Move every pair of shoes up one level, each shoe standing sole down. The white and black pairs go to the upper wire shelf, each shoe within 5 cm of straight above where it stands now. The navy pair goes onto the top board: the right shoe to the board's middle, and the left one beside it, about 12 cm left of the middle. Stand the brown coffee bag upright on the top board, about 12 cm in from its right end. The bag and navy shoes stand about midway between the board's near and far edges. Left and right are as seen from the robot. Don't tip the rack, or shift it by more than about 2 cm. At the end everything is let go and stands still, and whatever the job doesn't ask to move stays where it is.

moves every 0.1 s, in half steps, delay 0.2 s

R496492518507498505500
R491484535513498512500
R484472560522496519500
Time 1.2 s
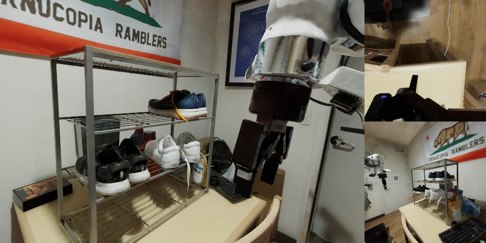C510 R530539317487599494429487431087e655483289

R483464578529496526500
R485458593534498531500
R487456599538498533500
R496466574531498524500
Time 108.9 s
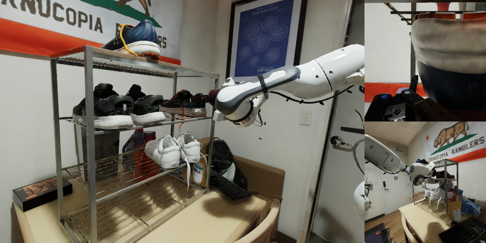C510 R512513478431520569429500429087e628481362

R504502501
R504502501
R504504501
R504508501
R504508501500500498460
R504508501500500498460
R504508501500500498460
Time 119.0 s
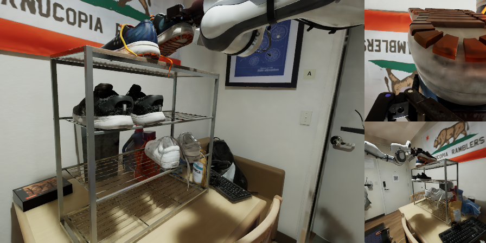C510 R486442428431500573428506431082e604468308

R469512536499492504490
R480520528501494504490
R489526523503496504490
R496526518503498504490
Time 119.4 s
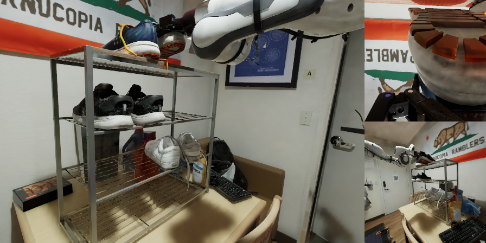C510 R479448431428502570430504428082e603467315

R504528515
R505526511
R505526509
R505526509
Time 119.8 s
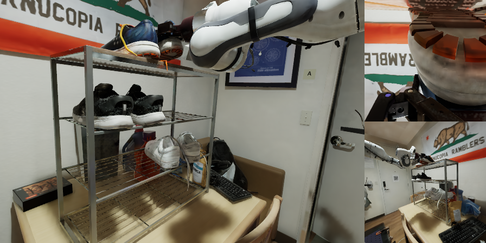C510 R478452432427501569431502427082e602468318

R505530509
R503534510
R503536510
R503538510
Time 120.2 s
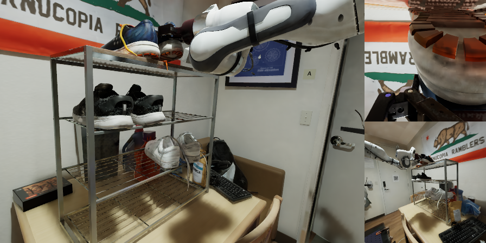C510 R479454432427499569431502427082e602468318

R502540512
R502538512
R500538512
R500536514499500494490
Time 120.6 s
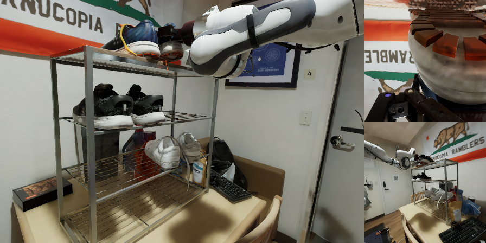C510 R479454431428498569431502428082e602468318

R500536514499500494490
R500536514499500494490
R500536514499500494490
R500534514499500494490
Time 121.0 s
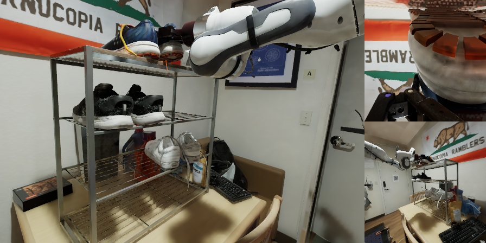C510 R479455431428497569431502428082e602468318

R500532514499500494490
R500530514499500494490
R500528514499500494490
R498524514
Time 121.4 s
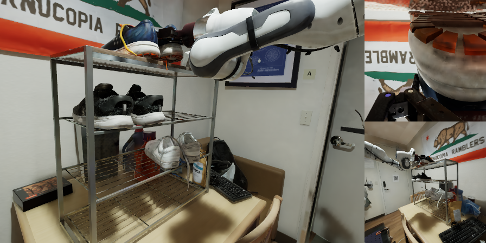C510 R479456431428498569431502428082e602468318

R498516514
R498510512
R501504508
R501500506
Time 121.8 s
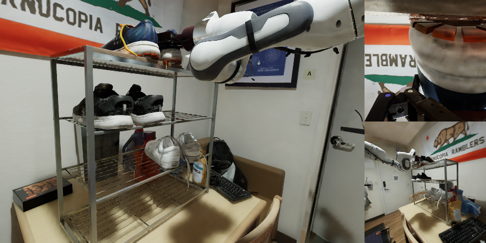C510 R479459432427499569431503427082e602468319

R501500506
R501498506500500498514
R501498506500500498506
R501498506500500498506
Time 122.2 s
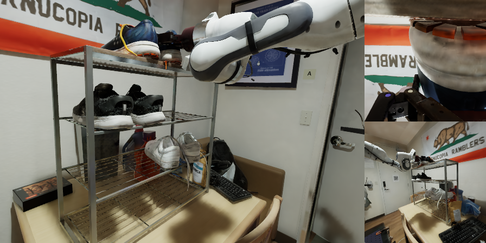C510 R479459432427499569431503427082e602468319

R500494502
R500492500
R500492500
R500492500
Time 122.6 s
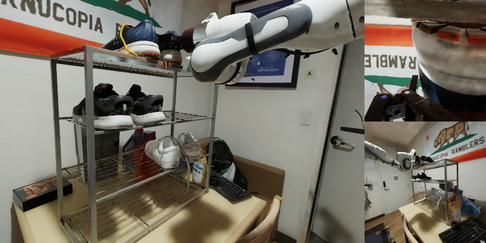C510 R479460433427500569431505427087e602468320

R500492500
R500492500
R500492500
R500492498
R500492498
R498494498
R499494496
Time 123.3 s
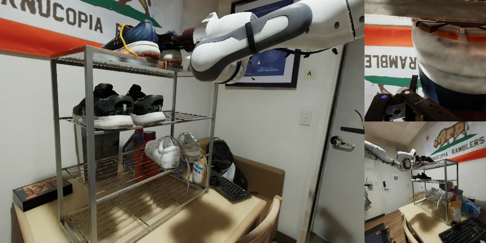C510 R479459434427500569431505427087e602468320

R499496496
R499500496
R499502496
R499504496
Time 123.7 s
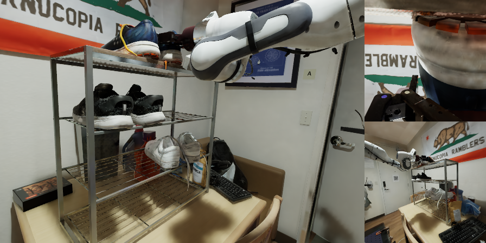C510 R479458434427500569431504428087e602468320

R499504496
R498504498
hold
hold
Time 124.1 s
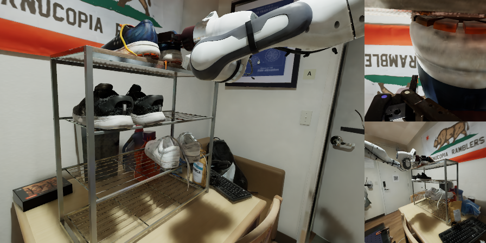C510 R479458433427500569431504427087e603468320

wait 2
R521502479
R540502461
R562502442
R580500428
R575500435
R583506437
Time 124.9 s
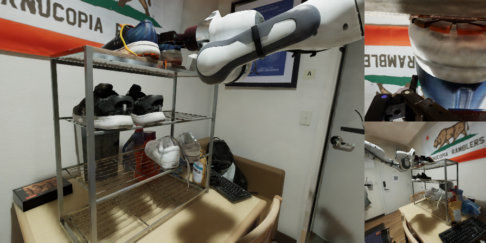C510 R481459430426500568432504426087e605467317

R589514437498504500500
R575516452
R579532470495504495490
R580550491491504491490
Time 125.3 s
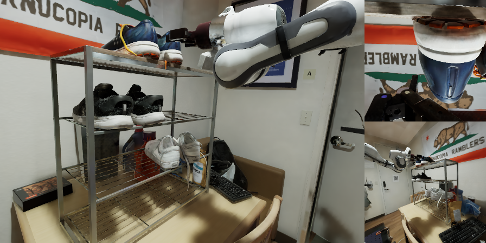C510 R491459422427500568432504427087e613467308

R580560503489504488492
R579566513487504488500
R576568516487504488500
R574570520487502488500
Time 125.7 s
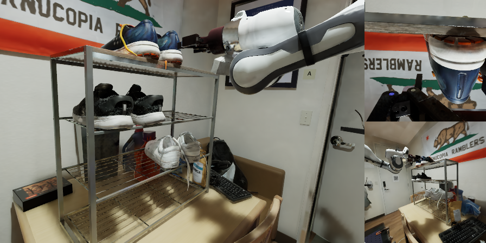C510 R500465422429506570430504428077e620468304

R557552512491502491500
R554552515489500490500
R554554519489500490500
R561562526489500488500
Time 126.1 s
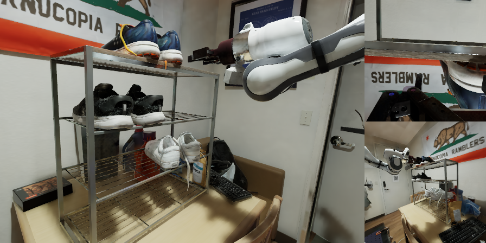C510 R510474427431513571429503430077e627468306

R550548519493500491500
R548550519493498489500
R547554523491498489500
R555560530490498487500
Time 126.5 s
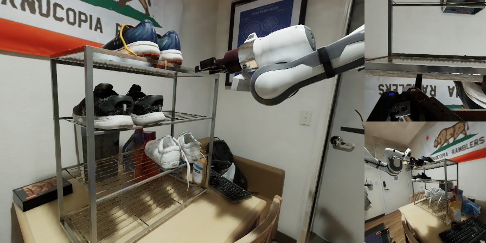C510 R517482433432520571428501431077e632469309

R544546520493498489500
R543548522493496491500
R543552524493496491500
R550562531491496489500
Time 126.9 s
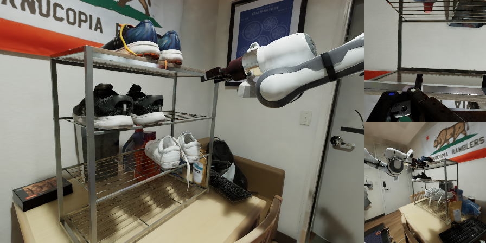C510 R523490438434527570427501431077e637469313

R541548522493496491500
R539548521493494491500
R541550526493494491500
R546558532491494491500
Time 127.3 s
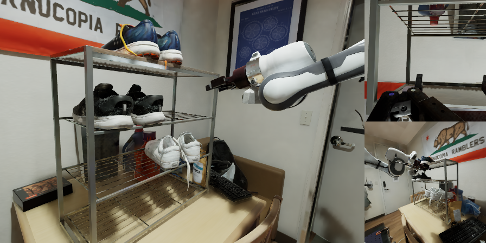C510 R530498445436533569427501432077e641471318

R537544525495494493500
R535544527495494493500
R534546531493494493500
R541554540491494493500
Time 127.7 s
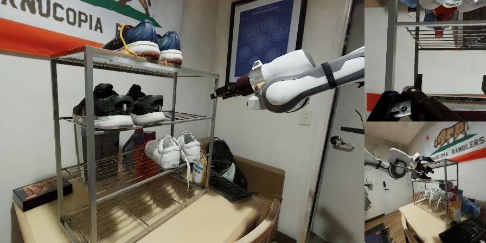C510 R536507450437539567427500431077e645472323

R532538531495494495500
R532538535495494495500
R531542539495492495500
R536552547493492493500
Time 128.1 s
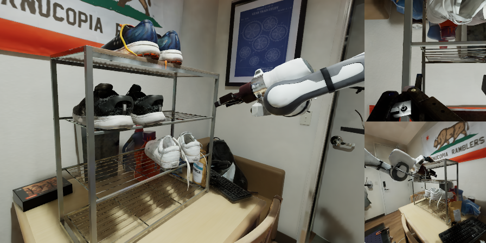C510 R542516456438544565428499431077e649474328

R527538538495494495500
R527540538494494497500
R529544542492494497500
R533554551493494495500
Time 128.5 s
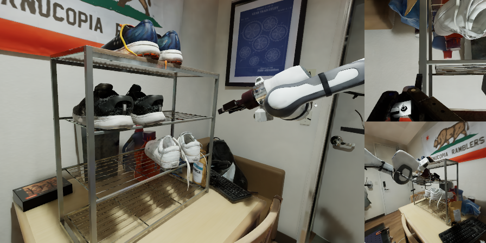C510 R548524462439549562428498430077e652477334

R525540542494494497500
R524540544494494499500
R524544546492494499500
R529554554492494499500
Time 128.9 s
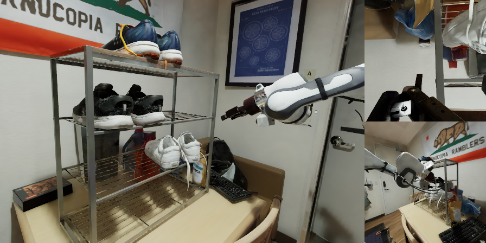C510 R553532468440553560428497430077e654480339

R520542545494494499500
R518544547494494501500
R517548551492496501500
R520558561492496501500
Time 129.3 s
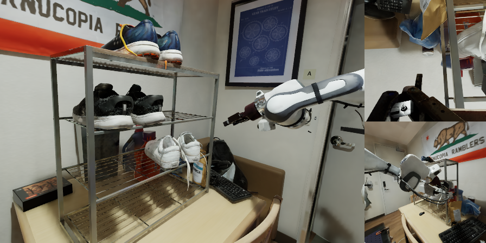C510 R558540474440557557429495430077e656483345

R513544550494496501500
R509544552494498503500
R505540551492500503500
R505542553492500503500
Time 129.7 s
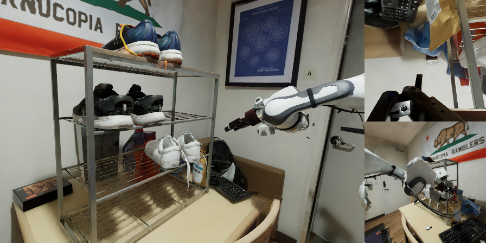C510 R562548481441559555428492431077e656486351

R503538551494500503500
R500530546496500503500
R497524540496500503500
R495520534
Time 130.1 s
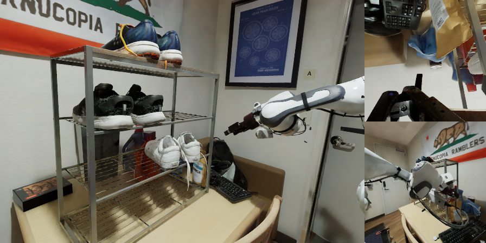C510 R563555487442562553427489433077e655489357

R496516530498500502500
R496514528
R499514526498500502500
R499512526498502502500
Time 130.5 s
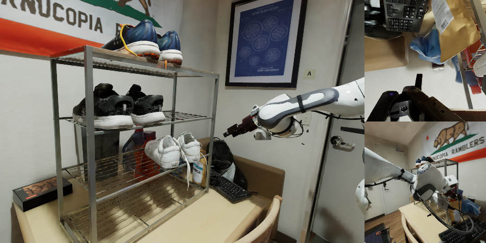C510 R563558490442562552426487434077e655491361

R497512526
R497508522
R496504518
R496500514
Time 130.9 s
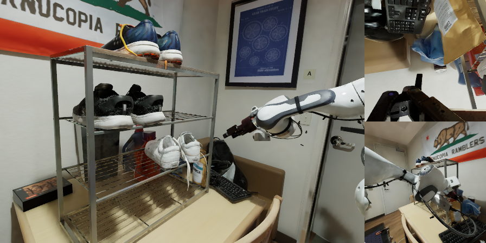C510 R564560492442563552426486435077e654492363

R498500512
R498500512
R497500510
R497502506
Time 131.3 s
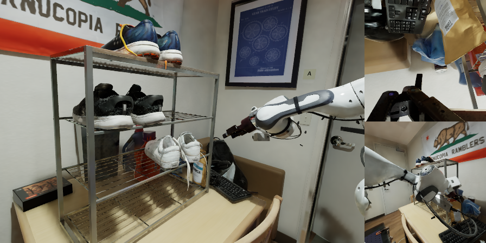C510 R563560493442563552425486435077e653493363

hold
hold
hold
hold
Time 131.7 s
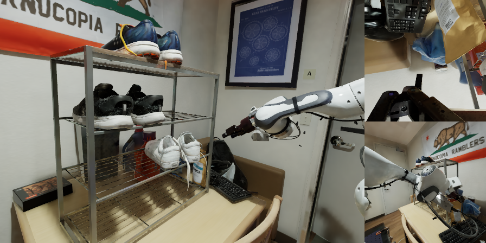C510 R563560494442562552426485435077e653493364

hold
hold
R485506518495506505495
R471514536490512513495
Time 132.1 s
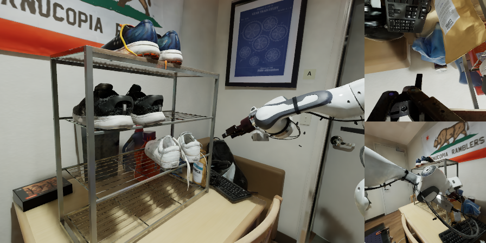C510 R563560494442562552426485435077e653494365

R452522556485520518500
R438524568485524522500
R450516558489522519500
R452514560491524521500
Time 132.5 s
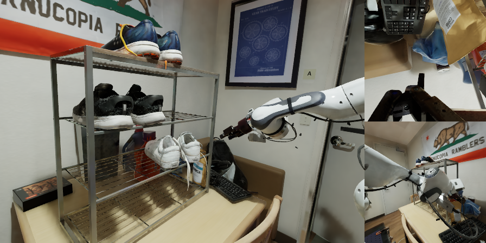C510 R560563498441563551424479439072e650495369

R453514564489526523500
R449522566489528525500
R439526562489528525500
R435532548491526521500
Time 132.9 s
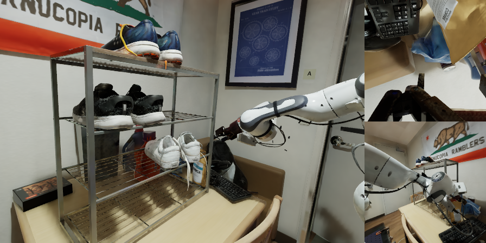C510 R552568506441562552421468448072e641499376

R435534534493524519500
R441534518496520516500
R450534509498516512500
R471520508501512510500
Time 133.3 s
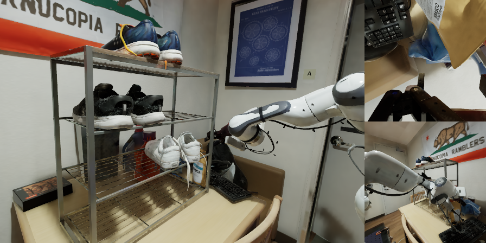C510 R541575510441560554419459458072e633504383

R483520508503510508500
R491520509503510506500
R497518510503510506500
R495516509503508506500
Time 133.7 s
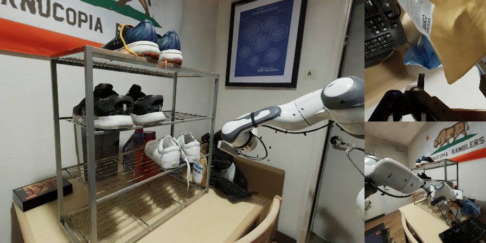C510 R535581510441560555419456461072e628506386

R495512509503508506500
R498510512503508504500
R500506512503508504500
R500504512503508504500
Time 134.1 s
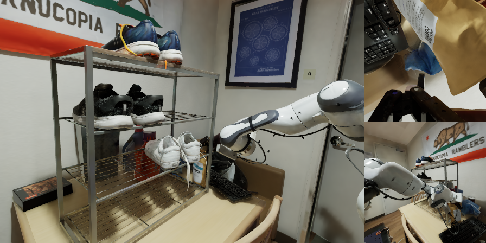C510 R534586509441560555419455462072e627508387

R500502512505508505500
R502504512505508505500
R502502512505506505500
R502498512503506504500
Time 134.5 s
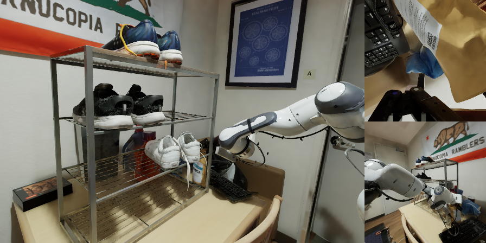C510 R533588509442560555419456462072e626510388

R502492512505506505500
R502488512505506505500
R505488511505506505500
R505488511505506505500
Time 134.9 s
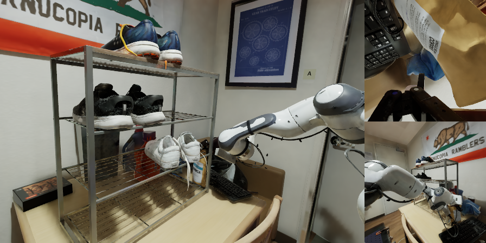C510 R533590510442560555419455463072e625511389

R505486511505506505500
R503490508504504503500
R501492504
R502496502
hold
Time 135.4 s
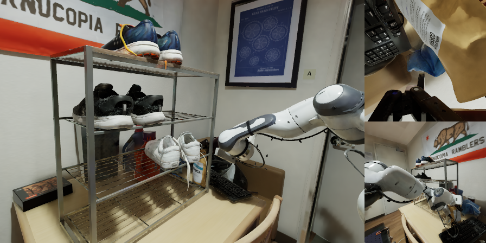C510 R534589511442558557419455463072e625511389

hold
hold
hold
R510494503506506499460
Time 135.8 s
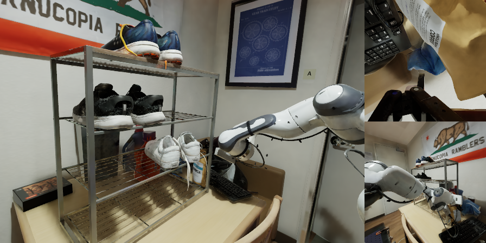C510 R534588511442557558419454464072e625511389

R519488509511514495460
R529484510517520494460
R535482507517524492461
R538484501515522490471
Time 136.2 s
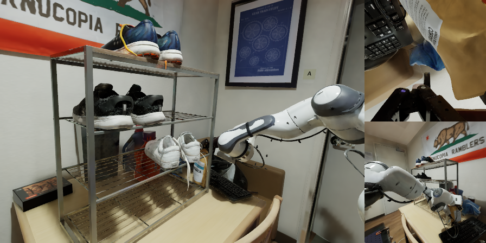C510 R535587513444554563418456465054e623511389

R541490495512520489481
R536496491505514493471
R530500486501510494480
R526502485497506496481
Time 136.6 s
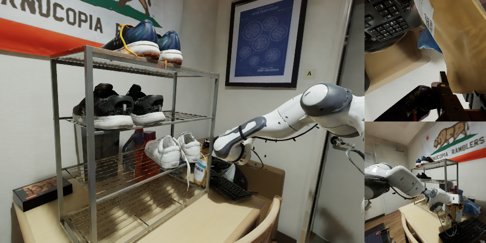C510 R537584516452548573413461469020e615509388

R524504485497504496490
R519504482494504497495
R515504482494502497500
R511504481
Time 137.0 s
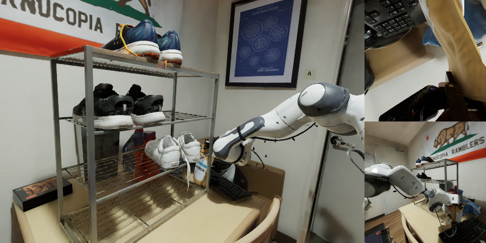C510 R539584517454548575412463470005e614508388

R506504483
R504506488
R501506492
R499506496
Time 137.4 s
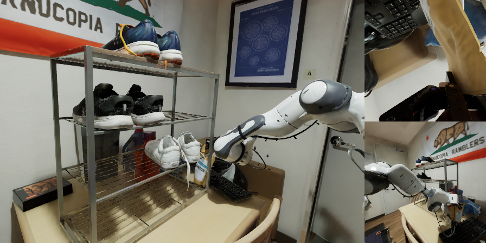C510 R541584515456549575411463472004e614506387

R500488502
R499468504
R507440509
R513412512
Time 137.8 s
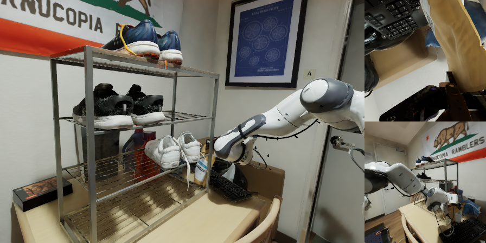C510 R541583514456550575411463472004e614504386

R510416513
R509434511
R503458506
R497474506
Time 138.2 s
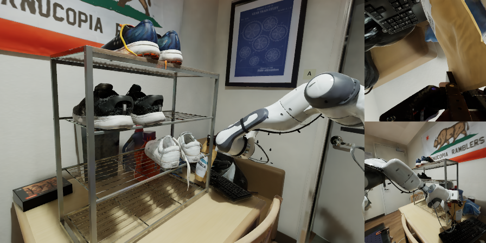C510 R543577515456551574411464472004e614500383

R495478507
R494476511
R496476512
R498480512
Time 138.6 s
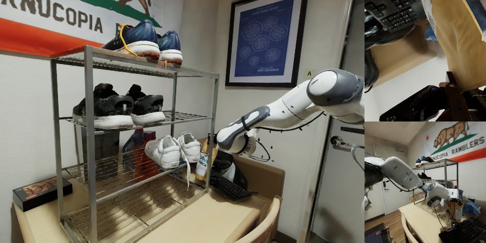C510 R543575514456552574411464472004e615499382

R498486512
R499492510
R497498508
R497502504
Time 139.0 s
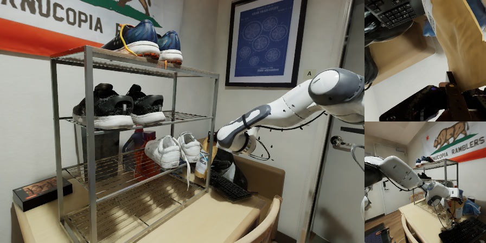C510 R543572515456550574411463472004e616498382

R497504504
R498504502
R498504502
R501478506504498499497
R507454509506496497497
R514414514513492494497
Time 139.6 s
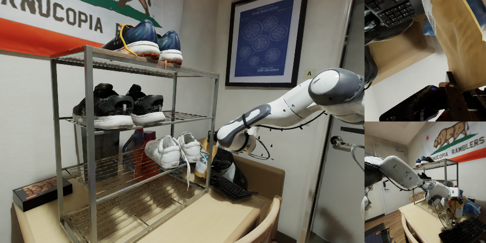C510 R543572515456550574411463472004e616498382

R522386515516490488497
R524362513516490488498
R521352511516490488498
R511348506516490488498
